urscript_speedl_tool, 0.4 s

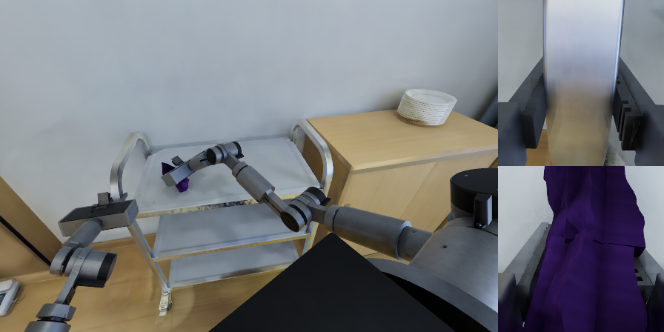R -303 542 649, -65 61 46, 58 0 81, 27. L -431 511 503, -20 35 91, 98 0 21, 25. Base. Head -37 38. Camera 569, -1 61 79, 100 1 0

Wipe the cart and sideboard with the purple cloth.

speedl(in_tool([0.028, -0.096, 0.038, 0.07, 0.02, -0.07]), a=5) # right
rq_move(255) # right
speedl(in_tool([0.000, 0.000, 0.000, 0.00, 0.00, 0.00]), a=5) # left
rq_move(255) # left
set_base([0.000, 0.000, 0.000])
set_head([0.00, 0.00])
